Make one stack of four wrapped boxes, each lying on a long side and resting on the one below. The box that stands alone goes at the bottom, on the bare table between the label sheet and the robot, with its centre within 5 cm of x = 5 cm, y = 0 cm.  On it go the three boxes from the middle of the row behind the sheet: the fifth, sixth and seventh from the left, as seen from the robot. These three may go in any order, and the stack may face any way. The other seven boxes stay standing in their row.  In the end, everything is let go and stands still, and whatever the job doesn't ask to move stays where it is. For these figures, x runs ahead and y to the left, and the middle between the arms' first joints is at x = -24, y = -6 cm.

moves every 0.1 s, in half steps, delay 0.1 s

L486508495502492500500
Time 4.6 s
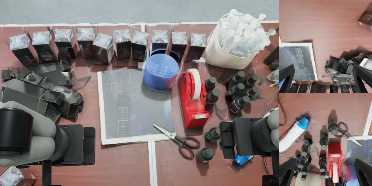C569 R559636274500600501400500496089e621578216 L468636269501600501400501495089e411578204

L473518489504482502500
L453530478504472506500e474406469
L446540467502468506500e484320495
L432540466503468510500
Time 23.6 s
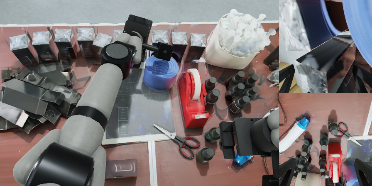C569 R559636274500600501400500496089e621578216 L505671357517582555475557422089e477591253

L500506496
L492504498
L496502498
hold
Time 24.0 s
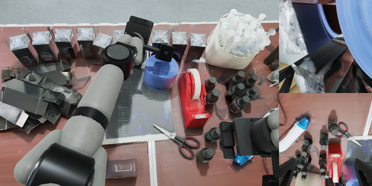C569 R559636274500600501400500496089e621578216 L506671357517582554475557422089e478591253

L490502501
L492502500
L496500500
L496502500
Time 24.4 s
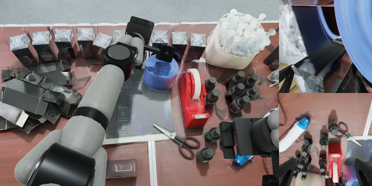C569 R559636274500600501400500496089e621578216 L507671356517582554475557422089e478591253

L494502502
L496502500
L506500498
L504500498
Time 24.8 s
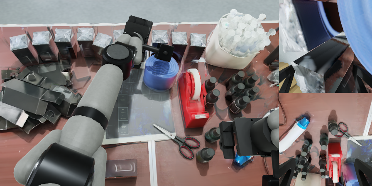C569 R559636274500600501400500496089e621578216 L506671357516582554475557422089e478591253

hold
hold
hold
hold
L496500496500500500460
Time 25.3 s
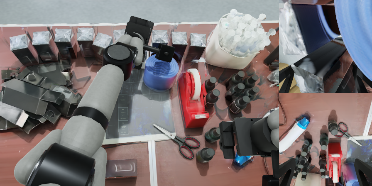C569 R559636274500600501400500496089e621578216 L506671357517582554475557422089e477591253

L495500490500500500460
L489496489500500500460
L479496485500498502460
L479494487502496502460
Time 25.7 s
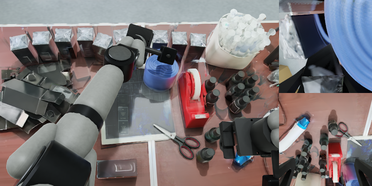C569 R559636274500600501400500496089e621578216 L508671354519583553474556421043e475589253

L481492489502498502460
L486484491500498502460
L491478489
L495458488
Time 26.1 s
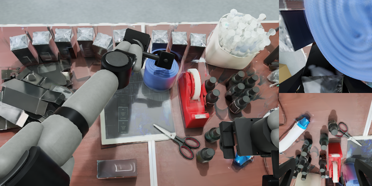C569 R559636274500600501400500496089e621578216 L506670350517584552474555420043e467589251

L497442486
L494458494
L490480503
L494496504
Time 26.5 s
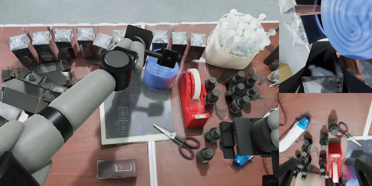C569 R559636274500600501400500496089e621578216 L506662348517583553474556421043e459587249

hold
hold
hold
L495496482
L488492461
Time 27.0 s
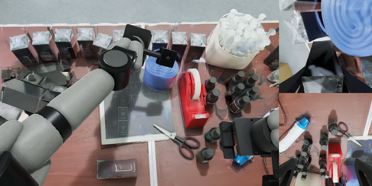C569 R559636274500600501400500496089e621578216 L506662348517583553474556421043e459586249

L475490443498502492490
L465490438495502486490
L461494448497500488490
L463500448491500482490
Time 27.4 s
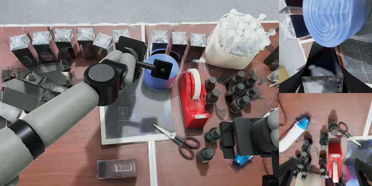C569 R559636274500600501400500496089e621578216 L502660336523583550477555420043e446585243

L471500442488504469490
L465500438486504465490
L453498445488500467490
L461496444486502465490
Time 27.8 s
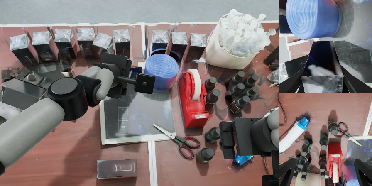C569 R559636274500600501400500496089e621578216 L497662323541582541485550414043e434584235

L467494444486504465490
L465494444486504465490
L463496440486502465490e464506452
L465498438486502465490e470510452
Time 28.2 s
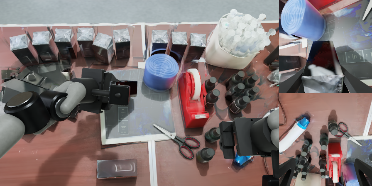C569 R559636274500600501400500496089e621578216 L491661312561573531495543410043e426584226

L465502434484504465490
L467502436484504465490
L461500442484504467490
L461500440484504467490
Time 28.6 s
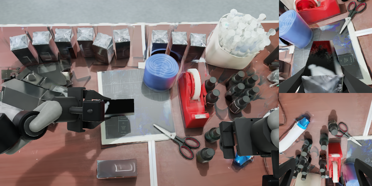C569 R559636274500600501400500496089e621578216 L487660300577559522501534406043e421585219

L463500440486504465490
L465500438486502465490
L465502438484502467490
L467500438484504465490
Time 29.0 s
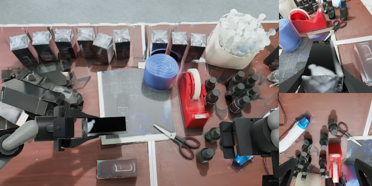C569 R559636274500600501400500496089e621578216 L480660288590541514505523403043e420588214

L467498442486504465490
L483508441486504465490
L499514438486504465490
L533526450490502469490
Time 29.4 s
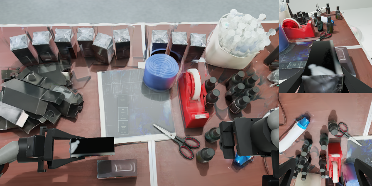C569 R559636274500600501400500496089e621578216 L473660274598520507505509401043e420594209

L552532465493502478490
L555526481497500484490
L534510496501500490490
L526506501502500494490
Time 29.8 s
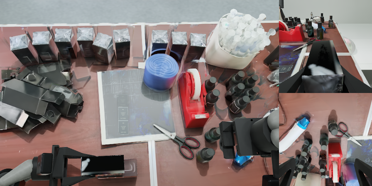C569 R559636274500600501400500496089e621578216 L480668264600505504504500400043e426603206

L528508503504500494490
L532510500502498494490
L532508498502500494490
L524508499
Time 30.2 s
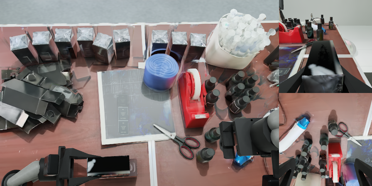C569 R559636274500600501400500496089e621578216 L483669264600503505505500400043e428606206

L522506501
L520506499502500496490
L518506499
L518506499
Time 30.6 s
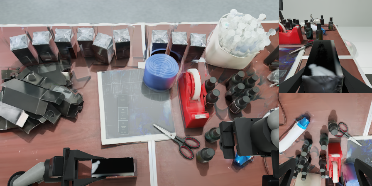C569 R559636274500600501400500496089e621578216 L486670264600501505505500400043e430608206

L516508497
L516508497498500498490
L512508497
L510506499
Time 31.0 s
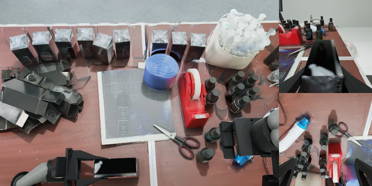C569 R559636274500600501400500496089e621578216 L487671264600500505505501400043e430609206

L510506499
L510506499
L508506498
L506506496
L506506496
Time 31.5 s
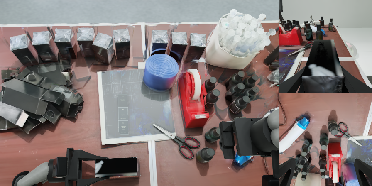C569 R559636274500600501400500496089e621578216 L488671264600500505505501400043e431609206

L506506496
L506506496
L504506496
L504506496
L502502496500500500540
L500500496500500500540
L476476497501496510540
L450448501505492522524
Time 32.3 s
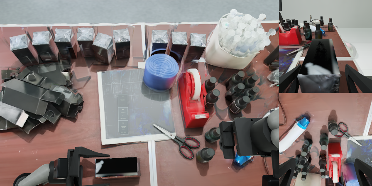C569 R559636274500600501400500496089e621578216 L488671263600500506506500400073e429607205

L422430504510490535509
L405424513512488539500
L440434535510488539500
L473452557508488538500
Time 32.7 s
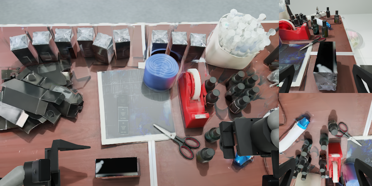C569 R559636274500600501400500496089e621578216 L476660264597520514513506401089e417588204

L504460572510488533500
L512464575511490529500
L511476563507492524500
L513478563507492524500
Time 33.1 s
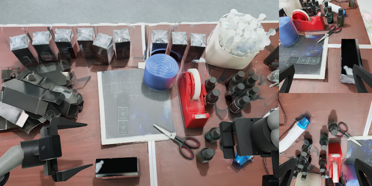C569 R559636274500600501400500496089e621578216 L477654277589540523519514403089e413576206

L516478569509490524500
L521476563509494520500
L529478566509494520500
L532484570509492524500
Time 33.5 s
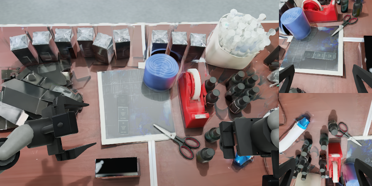C569 R559636274500600501400500496089e621578216 L477652289578555530522520405089e413572210

L533482560511494519500
L533482562511494519500e513520525
L529494566509492524500e518526531
L531490558509494517500
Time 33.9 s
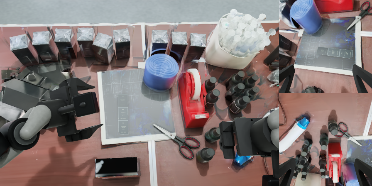C569 R559636274500600501400500496089e621578216 L480653300565567537524528407089e416574214

L535486562509494517500
L526490573509492524500
L531486564509494518500
L535488558509496518500
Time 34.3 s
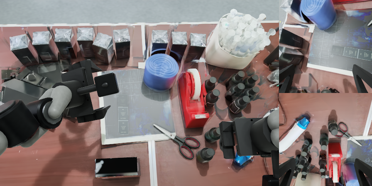C569 R559636274500600501400500496089e621578216 L484652312551574543524535410089e420578221

L527496565509492524500
L529494558507494520500
L537486562509496517500
L530494570509494522500
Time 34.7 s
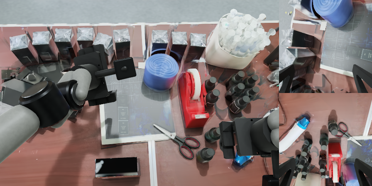C569 R559636274500600501400500496089e621578216 L487653323537579549524543413089e428582230

L529500564507494520500
L539496564505498516500
L532500570505496518500
L528502570505496518500
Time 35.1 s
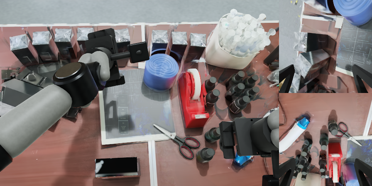C569 R559636274500600501400500496089e621578216 L489655336521582553522549416089e438584239

L534494546506500508500e553512529
L528492540504500504500e543510522
L514496541504498506500
L518500537502498506500
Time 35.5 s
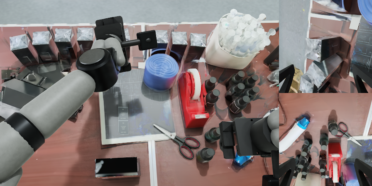C569 R559636274500600501400500496089e621578216 L491656345513582556519553417089e448586245

L522494531502500502500
L523488529504502500500
L517488527504502502500
L515490521
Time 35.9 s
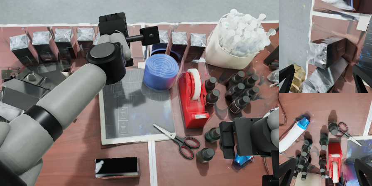C569 R559636274500600501400500496089e621578216 L492659350507583556519554418089e456587248

L515488519
L515486519502502500500
L513488519
L515490517504502500500
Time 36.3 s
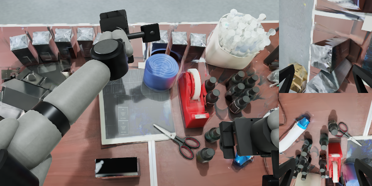C569 R559636274500600501400500496089e621578216 L492659353506583556518555418089e459586250

L515488515
L513488511
L512486509
L510486509
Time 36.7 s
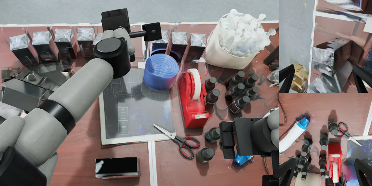C569 R559636274500600501400500496089e621578216 L493660354505582556518555418089e461586251

L510488509
L510486509
L508488506
L504492504
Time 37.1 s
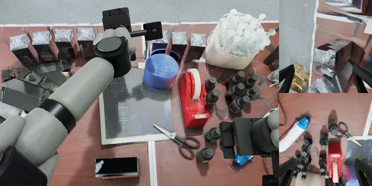C569 R559636274500600501400500496089e621578216 L493659354506582557517555418089e462586251

hold
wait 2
L500514504
L500530508500502500500
L500542508
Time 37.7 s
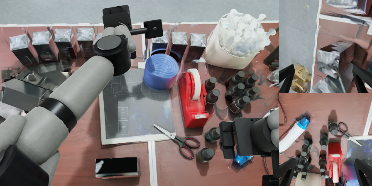C569 R559636274500600501400500496089e621578216 L494658356506581558517557419089e463586251

L504546502498502500500
L506540498
L508528498498504500500
L508522498
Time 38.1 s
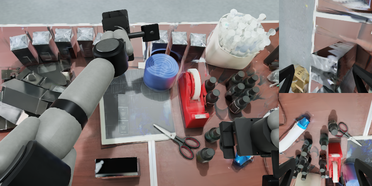C569 R559636274500600501400500496089e621578216 L493665358506581558516557419089e469587252

L506520498
L506520496
L506520494
L504518494
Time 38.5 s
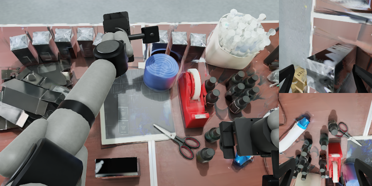C569 R559636274500600501400500496089e621578216 L493668359507581558515557419089e473587253

L504518494
L504518494
L504516494
L504512494
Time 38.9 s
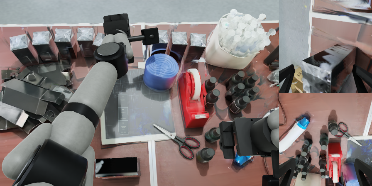C569 R559636274500600501400500496089e621578216 L493670359507581559515557419089e475588253

L502508494
L502508494
L502508494
L502508494
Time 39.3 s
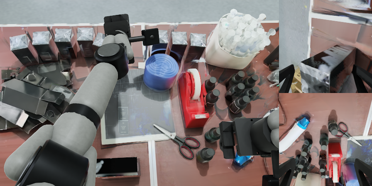C569 R559636274500600501400500496089e621578216 L493670359507581559515557419089e475589253

L502506494
L500504498
hold
hold
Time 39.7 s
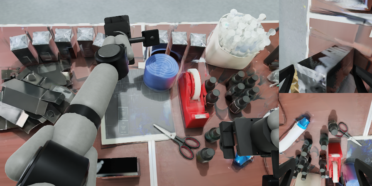C569 R559636274500600501400500496089e621578216 L493671358507581558515557419089e475589253

hold
hold
hold
L502500494500500500460
L503498488500500500460
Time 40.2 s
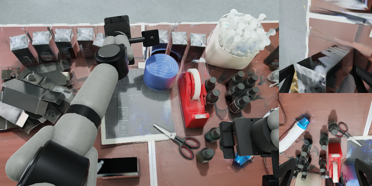C569 R559636274500600501400500496089e621578216 L494671358508581557515556419083e475589253

L493494488502498502460
L467492488502494504460
L464488492502496506460
L474486497504498504460
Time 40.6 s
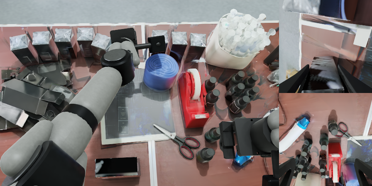C569 R559636274500600501400500496089e621578216 L498672353509583556515554417043e472588252

L480476499504496504460
L482470497504496504490
L486454493
L487444489
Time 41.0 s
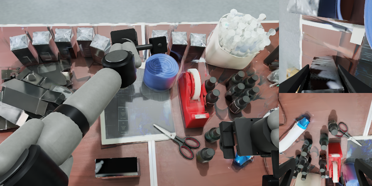C569 R559636274500600501400500496089e621578216 L498670351508583556515554417043e468587251

L482462497
L476484505
L478498503
L478502501
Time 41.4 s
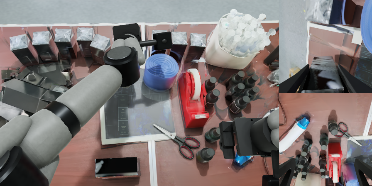C569 R559636274500600501400500496089e621578216 L500662350509581557515556418043e462585251

L478502501
L478502501
L484500501
L492498502
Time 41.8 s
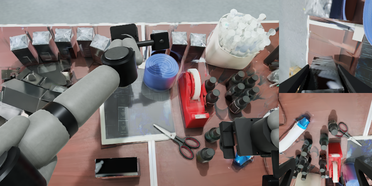C569 R559636274500600501400500496089e621578216 L498662350508582557515556418043e462585251

L496498500
hold
L494500502
hold
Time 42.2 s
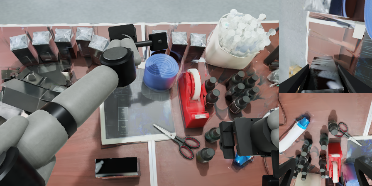C569 R559636274500600501400500496089e621578216 L497663350507582557515556418043e461585250

hold
L504496502
L504498502
L502498502
L504498500
L504498500
hold
L513492483
L528486465
L527482443499506490490
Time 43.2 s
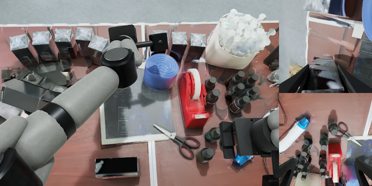C569 R559636274500600501400500496089e621578216 L498661348506582557516556419043e459585250

L516482433497508480490
L489492445497504484490
L473500447493504480490
L479500435492510470490
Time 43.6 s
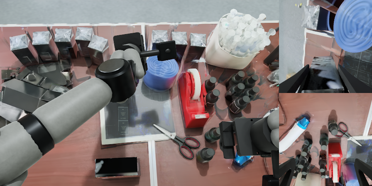C569 R559636274500600501400500496089e621578216 L503656338520580556518554418043e448584245

L476494431492514464490
L465488438492510464490
L465490436492510464490
L473488435492512462490
